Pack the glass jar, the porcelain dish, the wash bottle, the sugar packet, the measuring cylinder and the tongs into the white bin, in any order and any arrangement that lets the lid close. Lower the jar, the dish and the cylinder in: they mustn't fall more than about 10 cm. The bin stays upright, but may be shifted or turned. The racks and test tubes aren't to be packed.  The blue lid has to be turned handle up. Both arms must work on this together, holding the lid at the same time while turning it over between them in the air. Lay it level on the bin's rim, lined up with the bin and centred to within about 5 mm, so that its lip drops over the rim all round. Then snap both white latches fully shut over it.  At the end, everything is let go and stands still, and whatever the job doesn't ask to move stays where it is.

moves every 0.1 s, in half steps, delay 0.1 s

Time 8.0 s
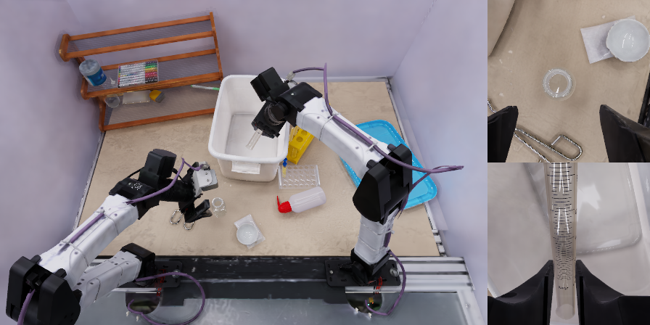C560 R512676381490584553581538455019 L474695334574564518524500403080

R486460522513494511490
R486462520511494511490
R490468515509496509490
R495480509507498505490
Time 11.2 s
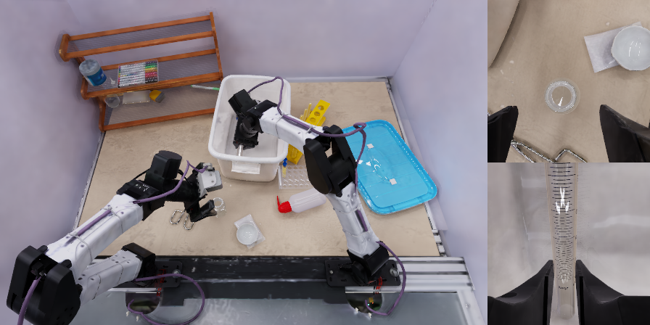C560 R496716393480590538596526490019 L478702336575563517522500403080

R485518506498494504490 L527554523508492499500
R486518502496494502517 L522542518508494499500
R488520499496494502517 L515540512504494500500
R491506495496494502516 L507526509502494502500
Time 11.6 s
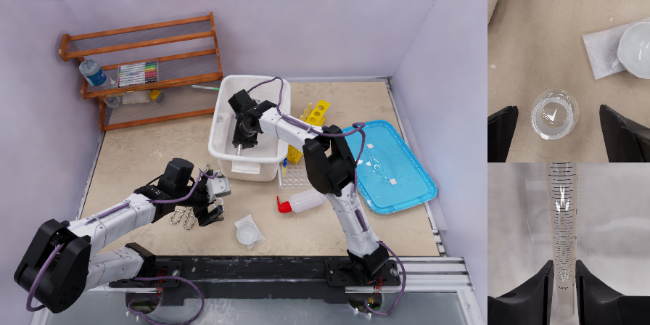C560 R495716394479590539596526490033 L482711335575564516522499402080

R497490488494494501500 L501516508502496502500
R507470475494490499500 L497506510502496502460
R516448462492488497500 L497504508502496502460
R532410444495472492500 L495504509502496502460
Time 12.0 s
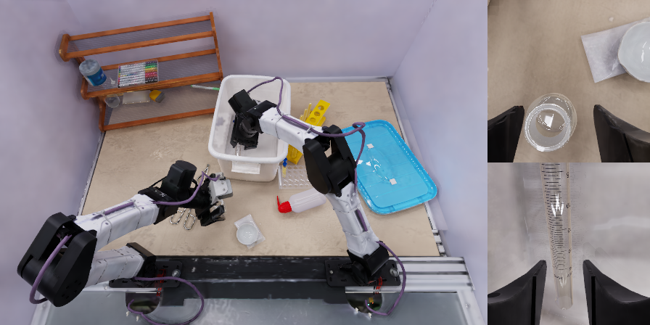C560 R496714392480590538597525492035 L483712335576564516522499402047

R549378428499458490500 L495506509502496502460
R563358417505438487500 L495500507500496504460
R573354410510424485500 L492494505499496506460
R582366405516410482500 L487476495493494509490
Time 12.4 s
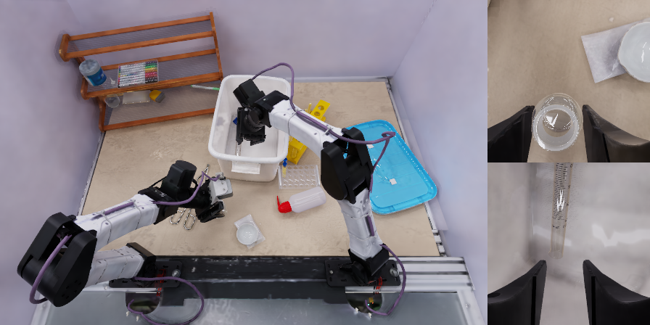C560 R502693384475589539597522513035 L483712335576564516522499402047

R590380402520404478500 L482458486489494511490
R599400395521396474500 L482412486489494509490
R603412390523390471500 L489368491492492503490
R609446377520384466509 L503334508495488494490
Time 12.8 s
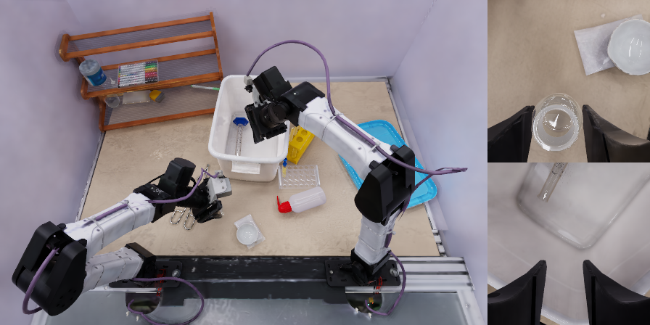C560 R518670369465585540580504560036 L481699334574565516524497403047

R614474367516378462509 L512324517495482490490
R608524364506372459527 L522328532495478487490
R598558365498368460521 L529332545496474482490
R569594380490366467523 L543344580502472480490
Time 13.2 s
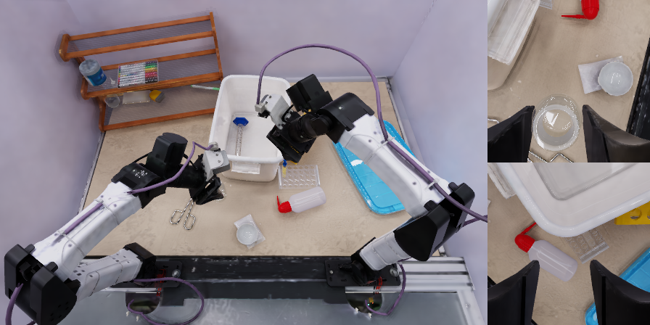C560 R533668352463588530542487590063 L485674339578558522530496405047

R547614394485366473509 L552356611510470479490
R522628421484378486506 L557400635509470487490
R507634439481390494500 L558434649507470493490
R501616468484428500500 L554472641504472498490
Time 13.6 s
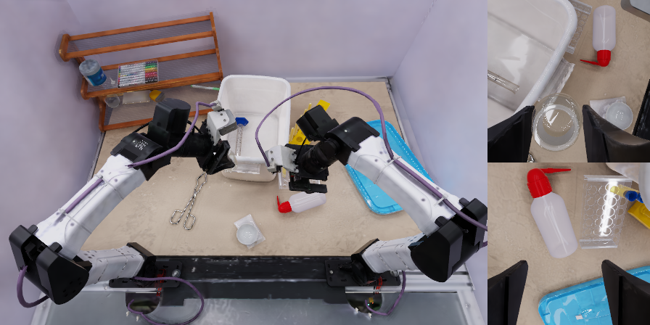C560 R541686338468595503485492599071 L494660355578554531540494409047

R493594495487458505500 L548494632502476502490
R490570505487482505500 L535496601504482502490
R494558501484492504500 L527488582506486499490
R493540491484496504500 L514474555512490497490
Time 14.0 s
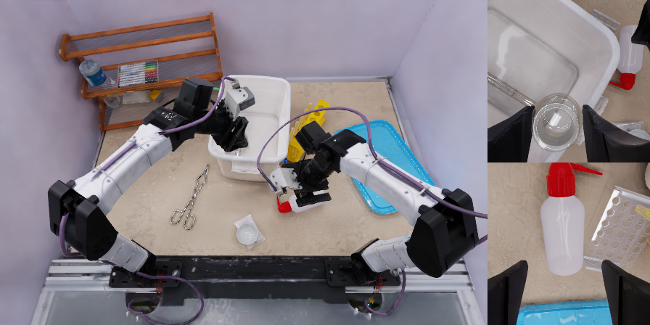C560 R542697339469595496470494595071 L501666369573559533547491412047

R493528487484496504500 L508462539513492495490
R492520485484498504500 L503458530513492493490
R494518483484498504500 L503458528513492493490
R494518483482498504500 L503460528513492493490
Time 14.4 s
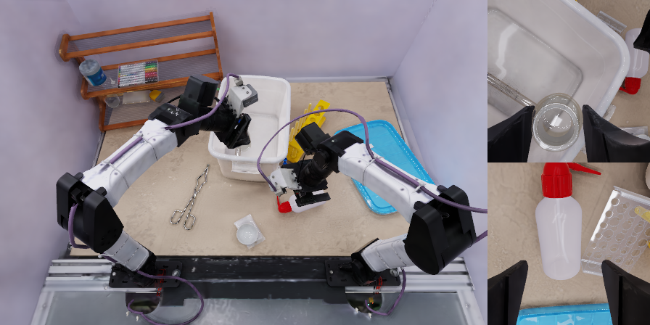C560 R542698339469595497470493595071 L501666370573560533548491413047

R494520481482498504500 L503460528513494495490
R496518482484498502500 L503462524513494495490
R498512484488498501500 L502472518510496495490
R501504488494500501500 L499490510
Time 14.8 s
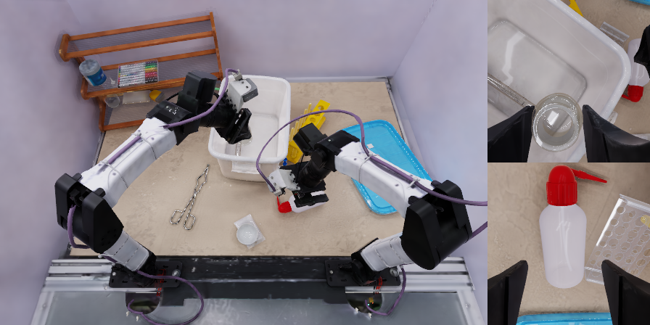C560 R541700338467594491469498595071 L502661374574555539549495413047

R501500492
R503500494
R504498498 L498504498
R504498500 L498502498
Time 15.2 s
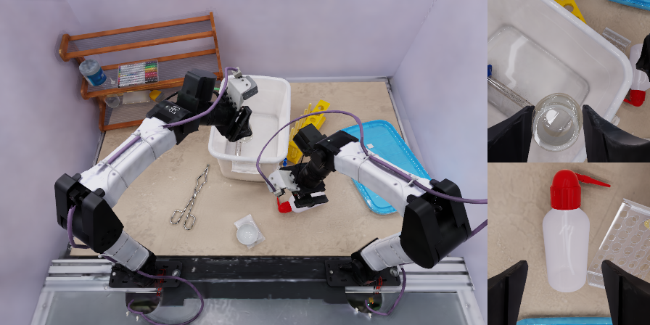C560 R541700337467594490469499595071 L502661374574555539550495413047

R504498500 L498504498
L498502498
L498504498
L500504498
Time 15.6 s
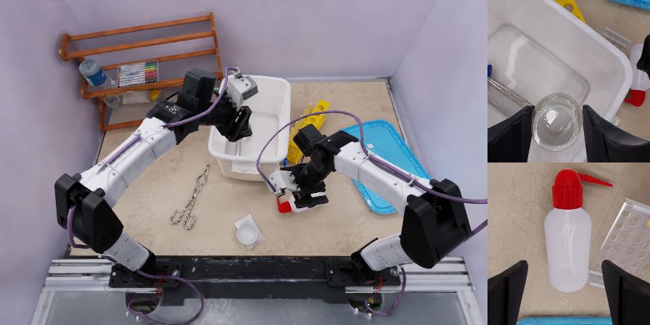C560 R541700337467594489469500595071 L502661374574555539550495413047

L498504498
hold
L506518521498496504490
L513534547497490506490
L527560582495486509490
L536580609493482511490
L541588620497480510490
L542586624499478508490
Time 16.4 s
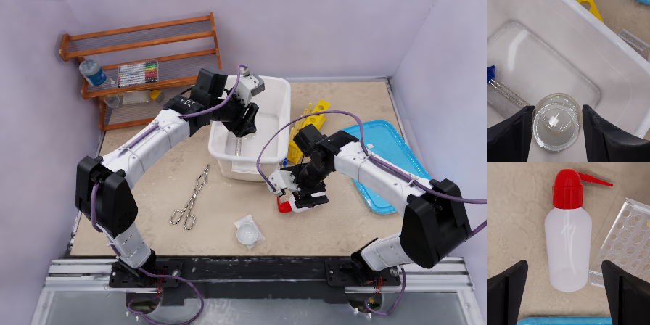C560 R541700337467594490469500595071 L507674386568561540555493417047

L541580622505478506490
L542574624508480503490
L541576622510480503490
L541582620512480501490
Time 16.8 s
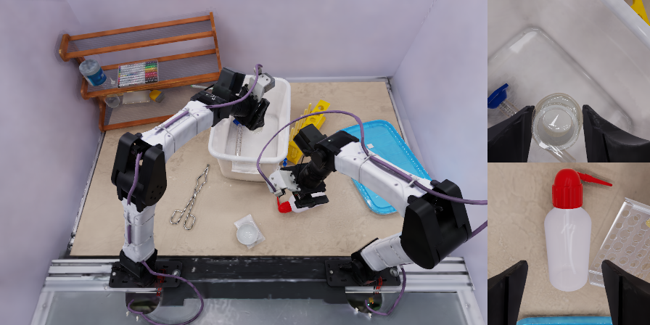C560 R541700337467594490469499595071 L513689403562564546563495422047

R496500504502498502500 L541590604512484501490
R493498509504498504500 L542596588510486503490
R490520517506498503500 L533584559508492503490
R487544526509496505500 L526566539506494503490
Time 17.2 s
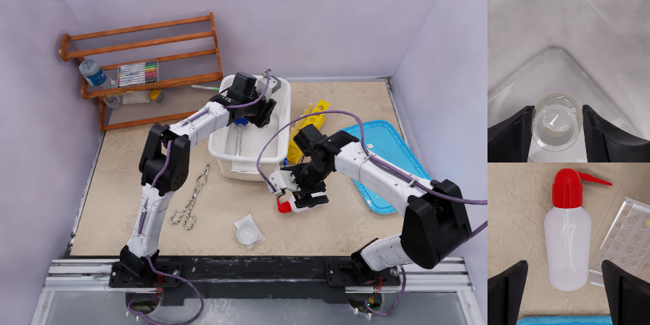C560 R541701337467594490469499595071 L518708417556565551568499427047

R490566523506496503500 L512548515504498504490
R492578523504496504500 L509534505502498502490
R494578519 L508514503502500500490
R494574515504496502500 L510506503502500500490
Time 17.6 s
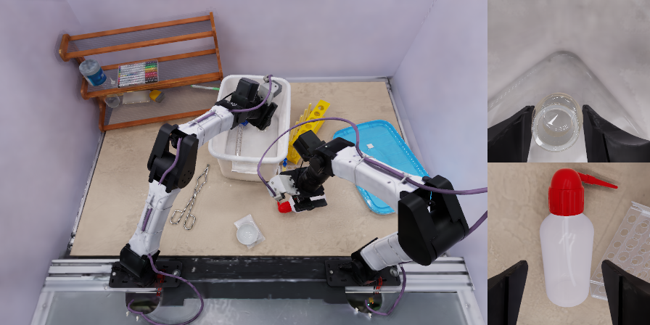C560 R542710337468594490469500595071 L519710419556564553569500427047

R495562509502496502500 L508506501502500502514
R497554506 L508508501500500502514
R496536504500498502500 L501502492498500502514
R498524502 L494498481494500505500
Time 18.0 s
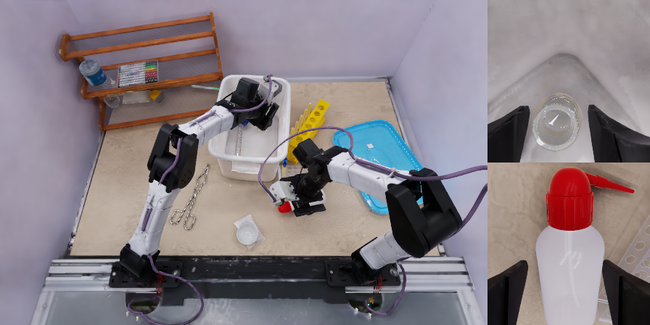C560 R543718337468594489468500595071 L519710419556563553569500427059

R494512505500498500460 L478484466489498509500
R494510505500498500460 L460468450485494512500
R496510502498498500460 L441432418480486516500
R496510504498498500460 L428394393480478516500
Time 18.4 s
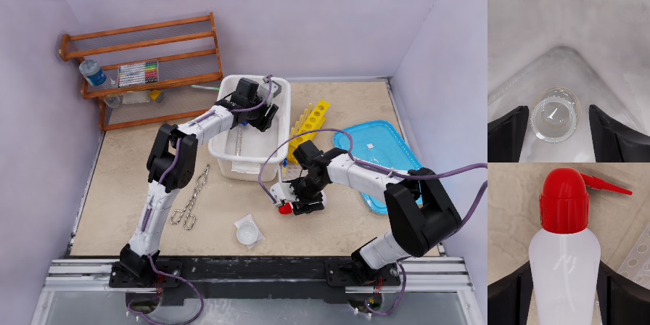C560 R543718337468594490468500595055 L514708414552569551571499429060

R498500502496498500460 L426368371482470516500
R498488498496498498460 L426366355481466514500
R504460485492498497490 L430388337479464512500
R508430477487500495490 L427418327473462513500
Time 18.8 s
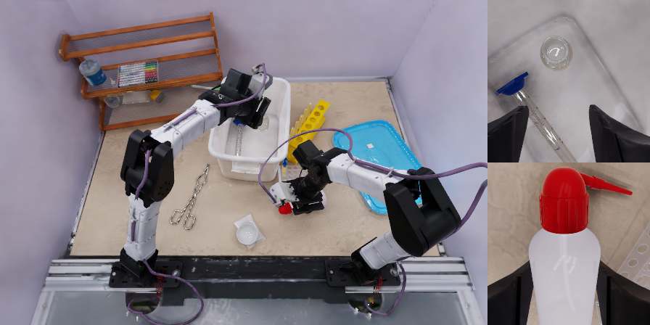C560 R543717336469594487468502595055 L506682397544571556580497440060

R505382475490504497490 L418444322471458513500
R499342476494508503490 L412452322473456513500
R500318496501526510490 L410464317473458511500
R503312510502542514490 L409470313475458507500
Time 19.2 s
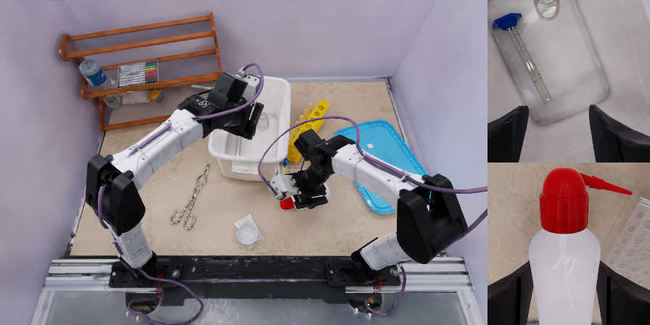C560 R542695338466594492472498596055 L497669372535575556589492455060

R517328542503568514490 L415498310471462507514
R526344570505586511490 L419524308467466508514
R507364602508600515490 L442564313462482516523
R486382628510608517490 L458592319460494522514
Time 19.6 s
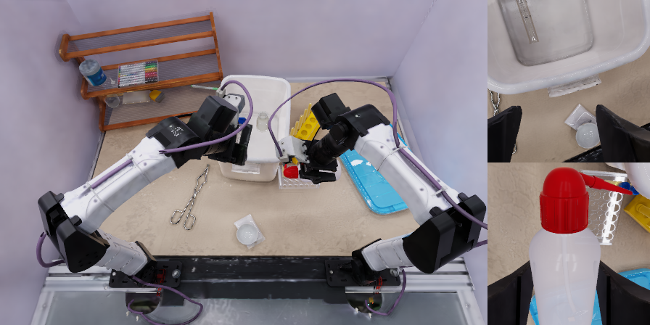C560 R545672349460591511505490599055 L491666348533578553593485465077

R439418627504602520490 L502614337465522530511
R406440617502596522490 L534624349470544535500
R365460595501582524490 L555624375482560538500
R337468578501572528490 L567626392488566538500
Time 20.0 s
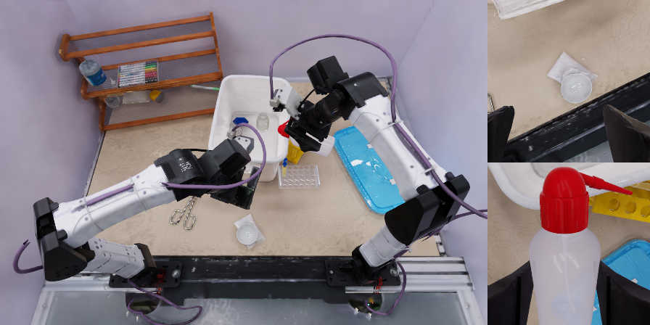C560 R531664367464589528549492587055 L498682323531589534585490448087

R344480567503564528490 L551618430493550531500
R360490563503560528490 L532602460497530525500
R404494561504550522490 L502580484498514518500
R436492563506540517490 L485566490498508518500
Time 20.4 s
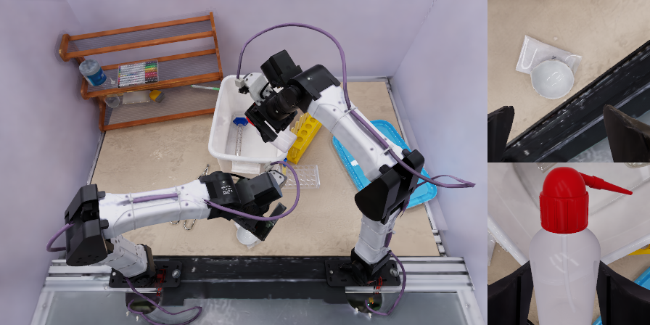C560 R512667373465587533567500574055 L505695317529592527577495436087

R463484550509528513490 L477550490498506516500
R478476535511518513490 L477538490498506516500
R484472524511512511490 L477530492498504516500
R484470522511508511490 L477528490498504516500
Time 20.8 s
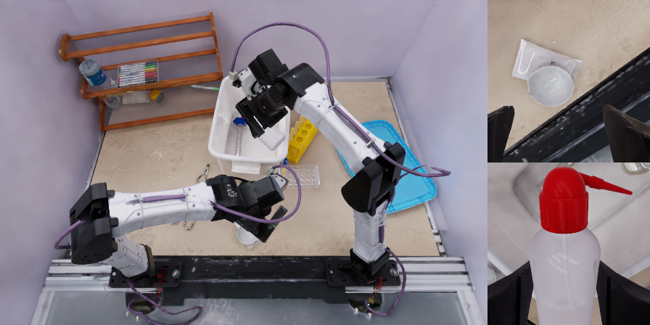C560 R511668376466587535573501569055 L506697317529592527576495436087

R484472520513506509490 L475528491498504516500
R486472520513506509490 L475526491498504516500
R486474520511504509490 L475524491500504514500
R489478513509502507490 L477518492499504512500
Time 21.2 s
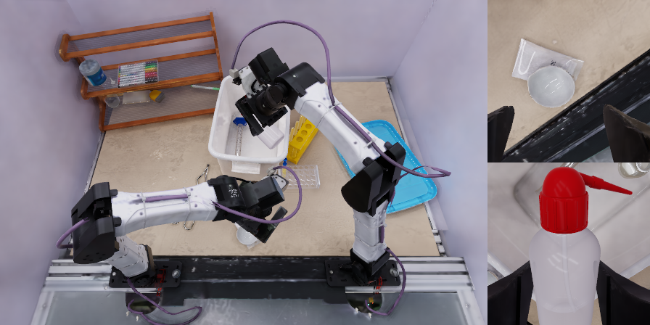C560 R510666378465586538574501567055 L505699317526593526576497435087

R491484507507502505490 L481512494499504510500
R496494502 L490504497501502506500
L494500499
R499502494
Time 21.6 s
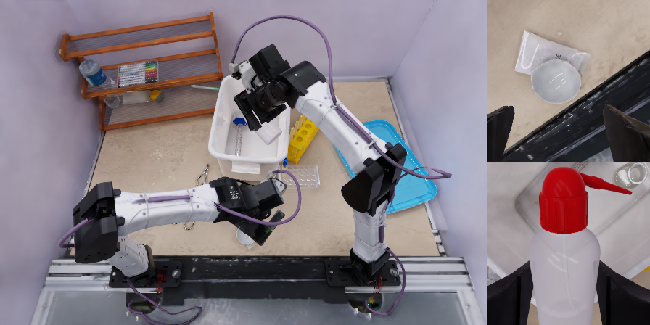C560 R509664380463583541575500566055 L502700316523594525575499434087

R501502494
R501502494
R501502494
R502502496
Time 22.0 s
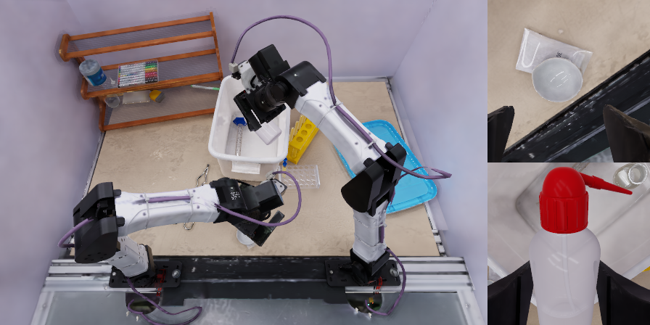C560 R509664379463583541575500566055 L502700316522594526575500434087

R502504496
R504502496
R504502496
hold
R502496498
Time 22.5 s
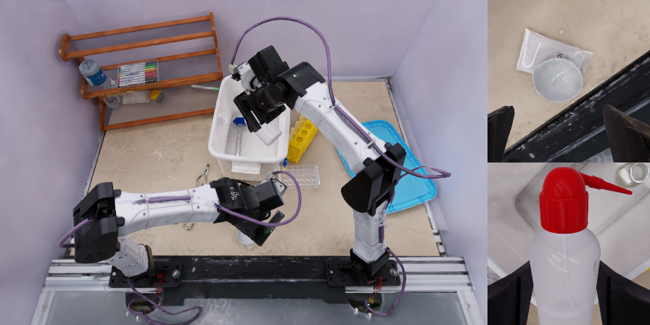C560 R509665379464584540575500566055 L502700316522594526575500434087

R502496498
R502496498
R500494500
R500496500
hold
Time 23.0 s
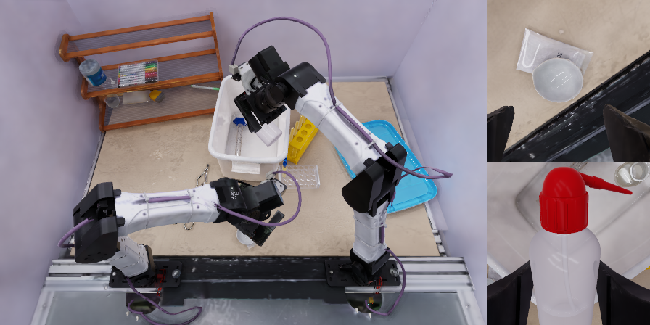C560 R509665379464584540575500566055 L502700316522594526575500434087

hold
R502518516492524499490 L513518511501498494500
R503538530484548500490 L522538522503498490500
R503578546475572495490 L522560520503498492500
R504622558466584488490 L520574514501498494500
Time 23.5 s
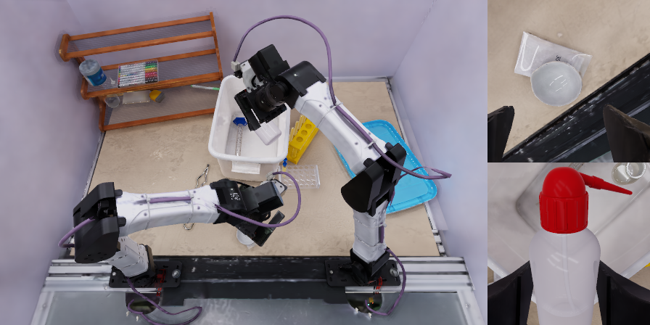C560 R508664381467584544583503555055 L503704316524593526575499434087

R509666541457590478490 L513578511
R514682521453592475490 L509578505502500498500
R523674491453590473490 L502564504500500498500
R523656473457584472490 L500554504500500500500
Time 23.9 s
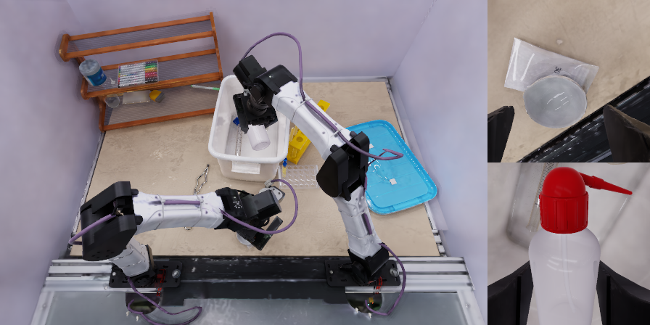C560 R508691387494594533599502513055 L502715316523594526575500434087

R533644472461568470490 L500536504
R544640475463554470490 L500524504500500502500
R539626486471534475490 L502516504
R534610496480522480490 L502514504
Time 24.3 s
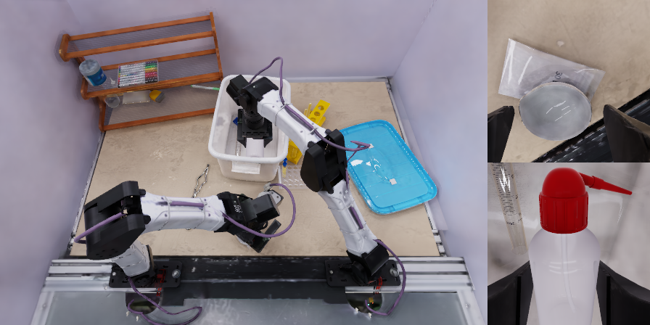C560 R509707385507598520599494492055 L502717315523594526575500434087

R524582499486512483490 L501512506500500502460
R522570498488508485490 L503510506500500500460
R520554498491506487490 L503510506500500500460
R520538502493504489490 L502510504500500500460
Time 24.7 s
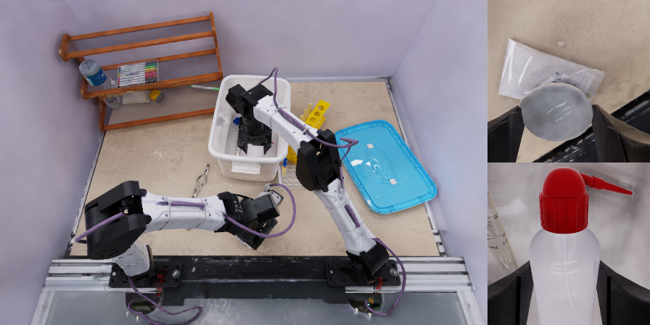C560 R510713385511598516599491489055 L502718315523594526575500434064

R518528502495504490517 L500498504500500502460
R520526502495504490517 L498486502498500502460
R522510498495504490517 L486458502499496506490
R525494493495504490500 L472430503497492510490
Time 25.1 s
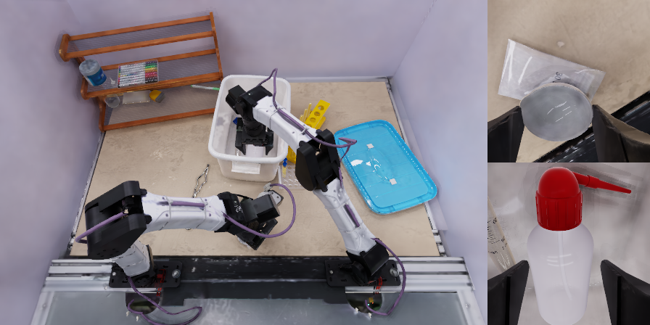C560 R509713385510598517599492489071 L501718315522594526575500434064

R521468488499504494500 L451388513499478512490
R518444484502504496500 L436356525503464512490
R497400486517506506500 L409336552511446509490
R476362486530510517500 L385336571517436510490
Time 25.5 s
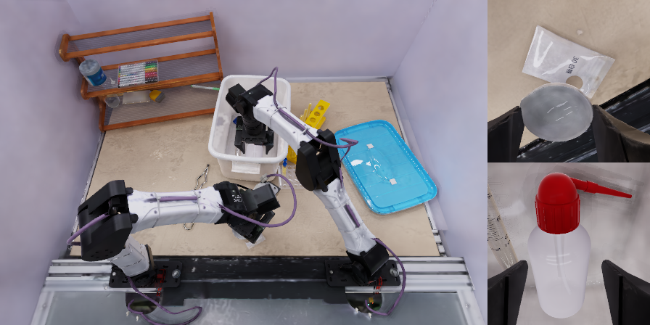C560 R509709385509598519599493488071 L497703319515595529582504443064

R474330479538528532500 L363352587524430516490
R477316470539546546500 L355362594528432517490
R518328462532566553500 L358374598532438521490
R552344462526578557500 L362378601535444524490
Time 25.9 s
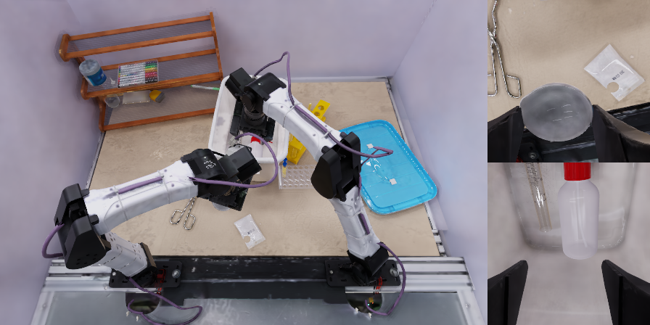C560 R505680380494592538595517475071 L481684336499591542596513475064

R568382436520570550500 L366376603541446524490
R568408418519558544500 L373370604543446522490
R553458396517532528500 L399384608542448518490
R535496381518510514500 L424398613540448512490
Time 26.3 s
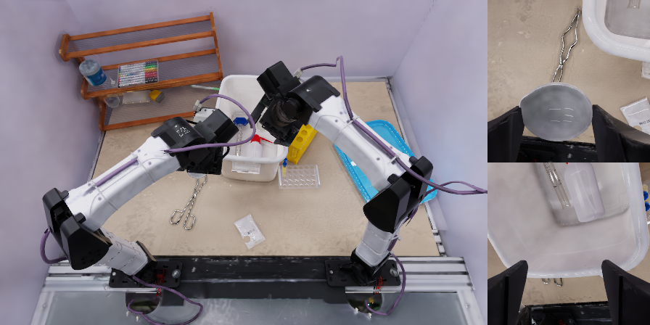C560 R517661365485584552578542454071 L464667354480580556598521505064

R506546373515480494508 L493436605528464499490
R488582373514460478508 L553464595521478486490
R471614384512442462513 L613502574508500479490
R462634393513432452508 L651526560501512476490
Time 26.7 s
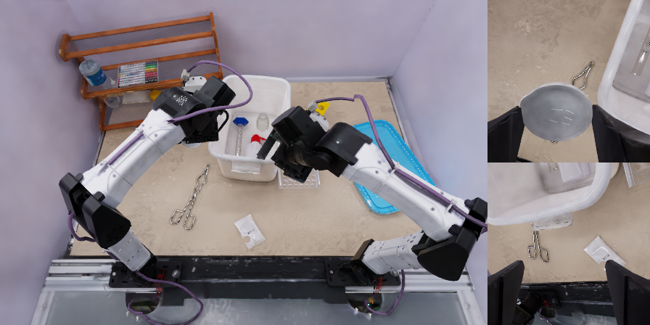C560 R516671337477582553588541476083 L470664372472575560596519521064

R451638403520418445508 L679538537494524466490
R446634407526408443500 L693538519489528457490
R441626416530404446500 L671510500490526447490
R439628424530404446500 L652480490492520441490
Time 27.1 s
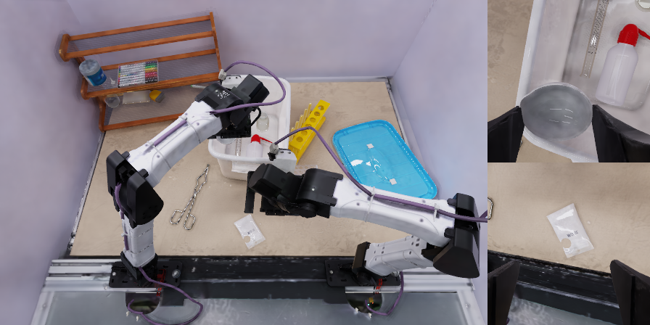C560 R509687320472583548596523517087 L493674376487581558599509509064

R459618452522430457500 L611456486496514446490
R475604477511456469500 L585444487499510456490
R499580506506482477500 L555454488501506470490
R512566515502494480500 L535464490502504482490
